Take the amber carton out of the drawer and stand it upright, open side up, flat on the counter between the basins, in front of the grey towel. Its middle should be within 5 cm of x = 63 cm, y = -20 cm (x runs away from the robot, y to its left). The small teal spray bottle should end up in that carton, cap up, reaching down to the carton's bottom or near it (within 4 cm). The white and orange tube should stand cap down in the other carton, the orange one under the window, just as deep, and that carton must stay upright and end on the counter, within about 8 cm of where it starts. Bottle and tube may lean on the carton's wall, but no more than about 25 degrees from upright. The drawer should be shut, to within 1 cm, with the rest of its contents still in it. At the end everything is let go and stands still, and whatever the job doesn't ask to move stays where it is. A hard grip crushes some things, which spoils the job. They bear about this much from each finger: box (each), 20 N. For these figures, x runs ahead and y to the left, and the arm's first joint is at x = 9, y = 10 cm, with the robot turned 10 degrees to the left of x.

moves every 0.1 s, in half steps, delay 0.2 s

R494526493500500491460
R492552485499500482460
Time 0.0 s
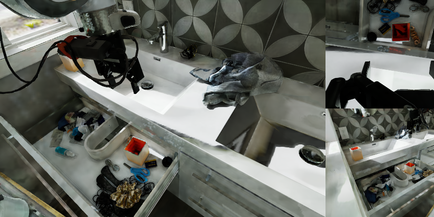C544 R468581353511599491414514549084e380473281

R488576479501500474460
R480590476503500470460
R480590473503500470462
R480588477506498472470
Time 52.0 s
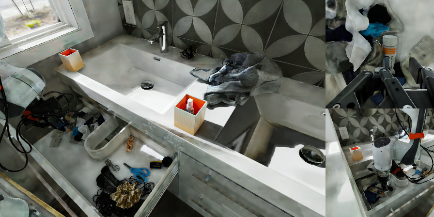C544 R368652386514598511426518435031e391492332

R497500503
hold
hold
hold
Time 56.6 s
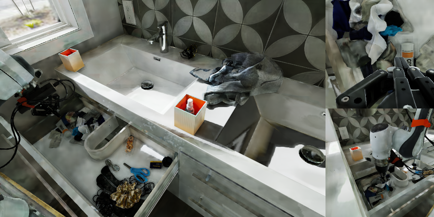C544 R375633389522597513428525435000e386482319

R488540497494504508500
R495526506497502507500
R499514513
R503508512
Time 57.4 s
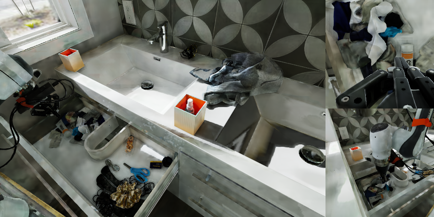C544 R374638388520597511427522435000e386483319

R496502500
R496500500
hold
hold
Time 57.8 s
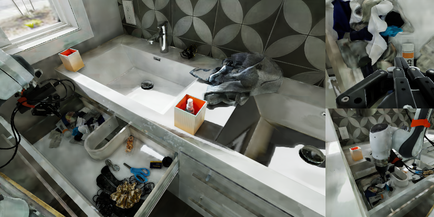C544 R374638388519598511427522435000e387483320

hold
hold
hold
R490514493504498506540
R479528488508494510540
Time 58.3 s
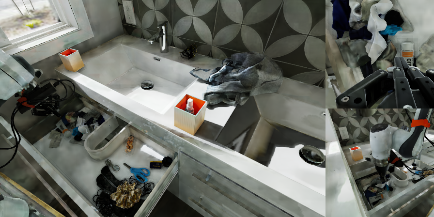C544 R373638388519598511427521435000e387483320

R470542479510494516538
R465550475508494517530
R466546478506496516521
R468538488505496513513
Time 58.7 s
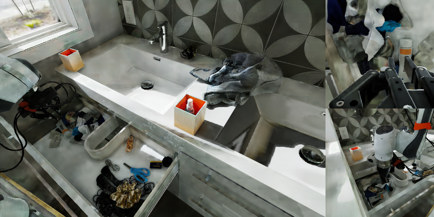C544 R371642387512598517428521433026e389485323

R474528499507498510506
R477522507507498508500
R479518508506498507500
R481518509506498507500
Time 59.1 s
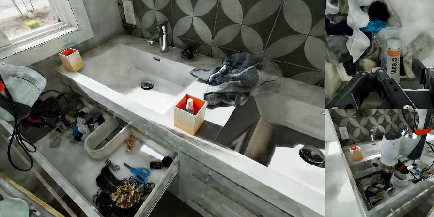C544 R367647383506598520429518432040e391488328

R481518507506498507500
R483518508506500507500
R487512509504500506500
R488506512
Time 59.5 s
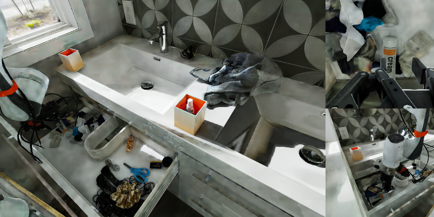C544 R365650382503598522430518431040e393490330

R491502514
R493498515
R494496513
R495496511
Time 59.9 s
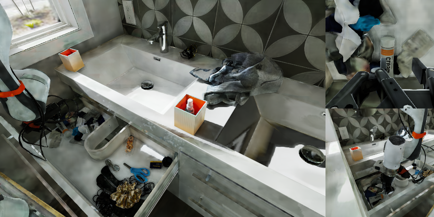C544 R365651382502598522430517430040e393492332

R494496508
R496498505
hold
hold
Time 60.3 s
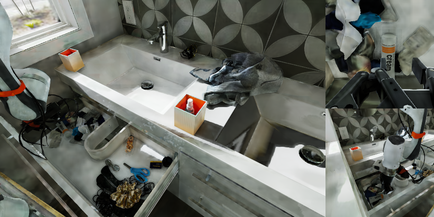C544 R364650384501597523430517431040e393492332

hold
hold
R510530502
R518558504
R523570506
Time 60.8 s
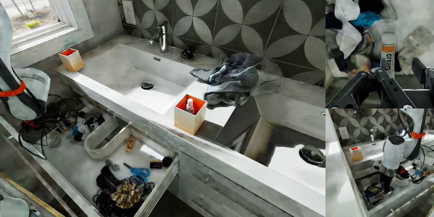C544 R364651384501597523430517431040e395493333

R519578511
R510576516
R506566520
R504554524
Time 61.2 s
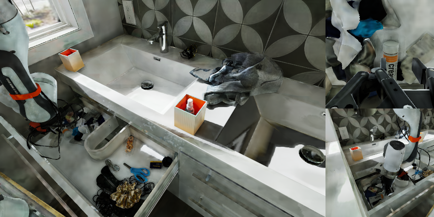C544 R367660384500597523430516431040e399499338

R504536520
R507530519
R508526515
R509526513
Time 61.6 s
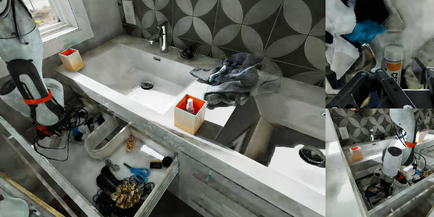C544 R367666386499597522429515431040e403506342

R509520509
R506520505
R505520504
R505522504501502494500
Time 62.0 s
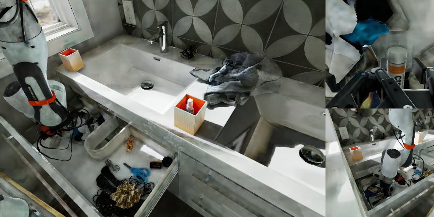C544 R367669387498597522429515431040e404509344

R505522504
R505518503
R505512503
R505508503
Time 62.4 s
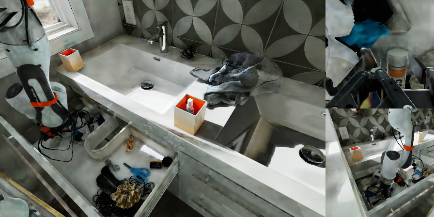C544 R367671388499598522429515431040e405510345

R505504503
R506504501503500495500
R508504502503500495500
R504502500
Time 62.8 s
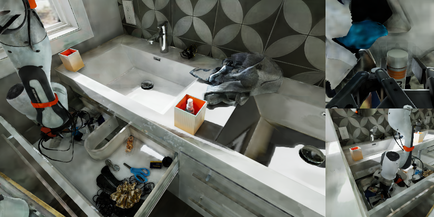C544 R367672388499597522429515431040e405511346

R503502497
hold
R502500496
R502498496
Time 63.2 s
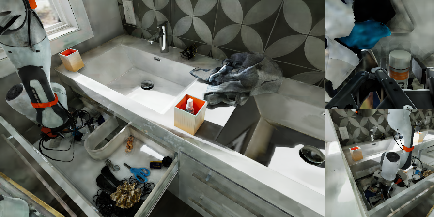C544 R368672388501597523429517432040e405512346

R502498496
R502498496
R502498496
hold
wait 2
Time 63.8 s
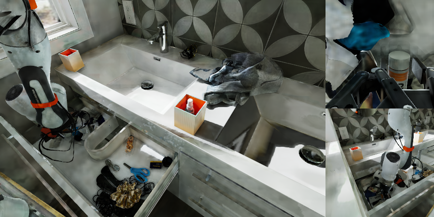C544 R368672388501597523429517432040e405512346

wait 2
R500496500500500500460
R500496500500500500460
R500496500500500500462
R500494500500500500470
R504470495500500500471
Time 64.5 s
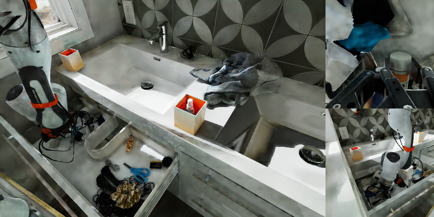C544 R368672388501597523429517432029e405511346

R508446488500500500471
R509406485499500497490
R509374480
R517350492497498492490
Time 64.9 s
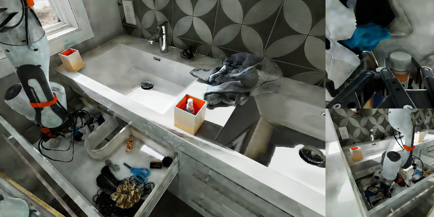C544 R368669387501597523429517432029e403507343

R527338504498496486490
R530340516499494482490
R520372514502494486490
R523372513500492485490
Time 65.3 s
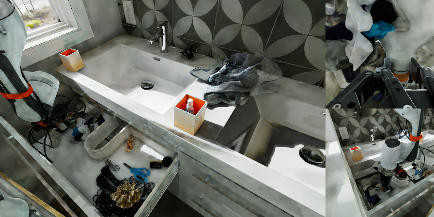C544 R372650388506598520429519432029e395493331

R529370513499492484490
R537360519496492480490
R553350524494492480490e411440349
R565344526493490481490e413452354
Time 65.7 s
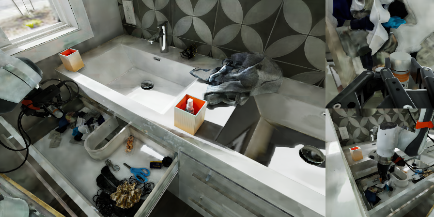C544 R375631391513597519432523430029e383480312

R581354529489488490490
R590368533487486500490
R594404535484488510490
R592432540483488518490
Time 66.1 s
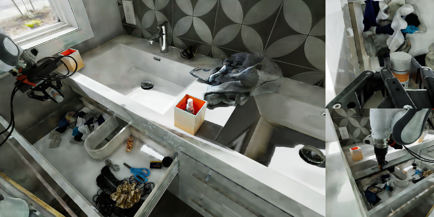C544 R387611394519597513435522427029e376475298

R584456543481488522490
R582472547478488527490
R579480552478490529490
R576488555479490530490
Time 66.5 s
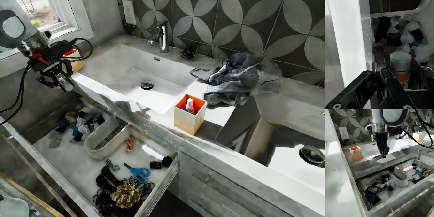C544 R400603395513599505437512424029e376474295

R557496553486492526490
R546510552489492524490
R535520547491492520490
R530522545492494518490
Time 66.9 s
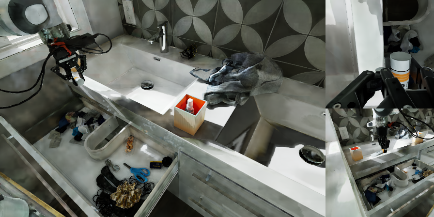C544 R411601399502600496438498422029e383476302

R528522544494494517490
R524516540495496515490
R516516536498496514490
R511518534499496511490
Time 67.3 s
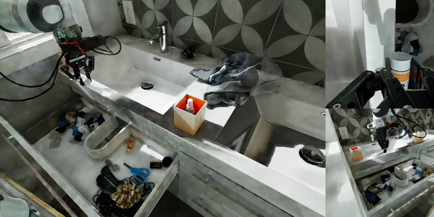C544 R415604401499600492439493421029e386478307

R505520531499496511490
R504520530500496509490
R505522531502496510490
R506516529503496508490
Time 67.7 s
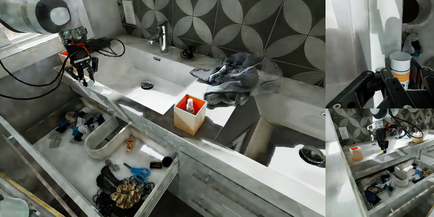C544 R416606401497600490439491421029e388479309

R508512530503496508490
R507512528503498508490
R505512527503498508490
R505512527503498508490
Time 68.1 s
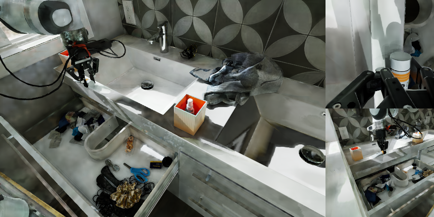C544 R416607402497599490440490421029e389479311

R505512527503498508490
R504512524502498505490
R503510517
R499510511
R497508503
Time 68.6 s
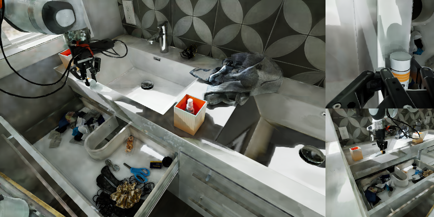C544 R417607405494599492440490420029e390480312

R495508497
R495506496
R494506495
R494506495
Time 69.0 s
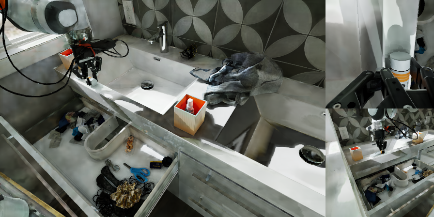C544 R418608406494599492441490420029e391481313

R494506495
R494506495
R494506495
R494506495
R494506495
R494506495499500502520
R494506495499500502520
R493506497500500500520
R495502497500500500514
R486496507498500490506
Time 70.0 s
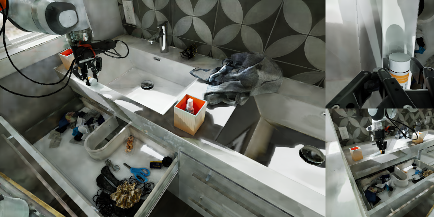C544 R417609406493599491441489420046e391481314

R475492515495498482500
R467492524492500474500
R462492531490500469500
R462492531488500468500
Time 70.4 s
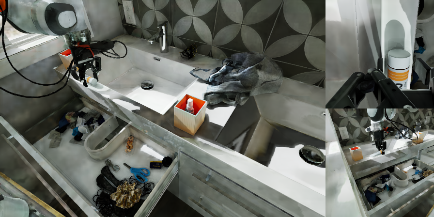C544 R414609407497599490441490420049e390481315

R467492529488502468500
R482492520491502476500
R486494520493504477500
R492494516492504479500
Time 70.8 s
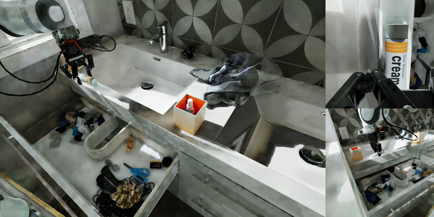C544 R407609412511598485442494419049e388483319

R492494516493504477500
R493494515493502481500
R493494515495502482500
R494494513496502485500
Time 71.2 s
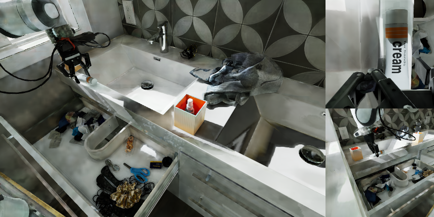C544 R405609414517597483441496419049e387484322

R494496513497502483500
R492496512495502482500
R492496512497502483500
R496496509498504486500
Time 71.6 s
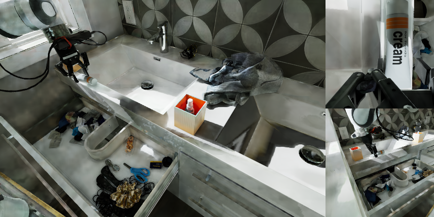C544 R403609416523595480441497419049e386486325

R501496507498504490500
R505496503500504491500
R505496503499502493500
R506496501499502493500
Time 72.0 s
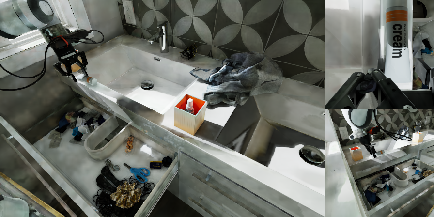C544 R402609416524595480441498419049e386486326

R506496501499502493500
R506496501501502494500
R506496501
R504496500
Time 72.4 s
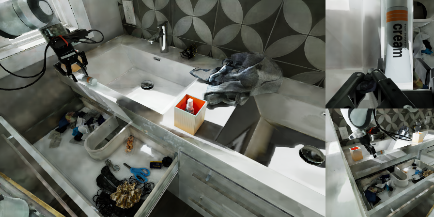C544 R402609417526594479441499419049e386487326

R503496499
R503494499
R503494499
R503494499
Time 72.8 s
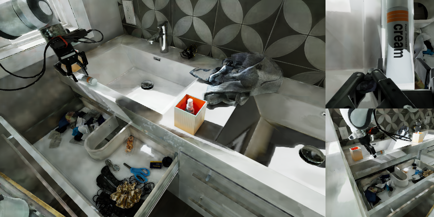C544 R402609417527594479440499420049e386487327

R503494499500500500460
R500494500500500500460
R501494498500500500460
R497496497500500500462
R499468497503500503463
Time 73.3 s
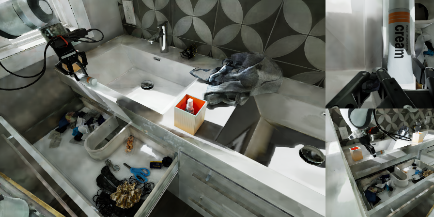C544 R403609417527594479440500420037e386487326

R499440497504500506463
R497414505513500519463
R491398514521500532490
R487396518528500539490
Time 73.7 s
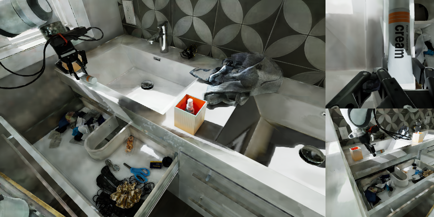C544 R403605418526595481440500420036e386485324

R487402523533500544490
R484412526536498545490
R484422526536498545490
R484426526537498544490
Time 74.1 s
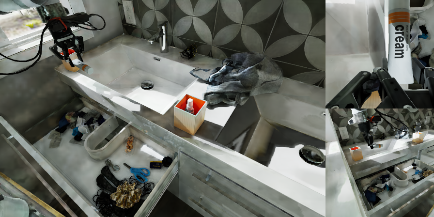C544 R402589421505600492438497422036e386481315

R485426528538500542490
R485426528540500543490
R487426529541500541490
R488432530541502541490
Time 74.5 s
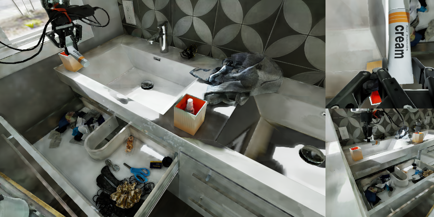C544 R399578426482598507438495422036e385478309

R488438530541502539490
R487448529541504539490
R485458528541504539490
R483470527542504537490
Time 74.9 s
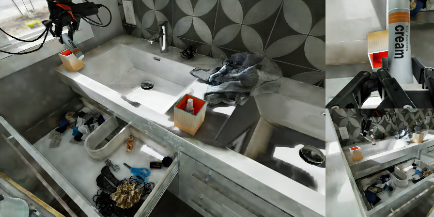C544 R395568430460589524439494421036e385477305

R484478526542506537490
R482484525541506535490
R484488526541508535490
R484490526541508535490
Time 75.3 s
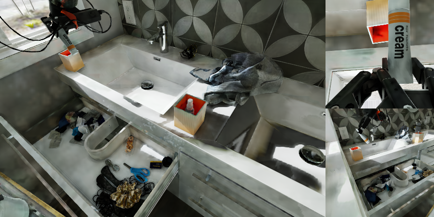C544 R390564435442572539440494420036e386477304

R484492526538508533490
R494498517528506524490
R495498515525504523490
R498496514523504522490
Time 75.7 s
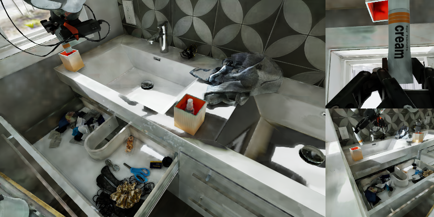C544 R385562438433554551438497421036e386477305

R498494514523504522490
R501496512522504519490
R503498512521506516490
R503498512521506516490
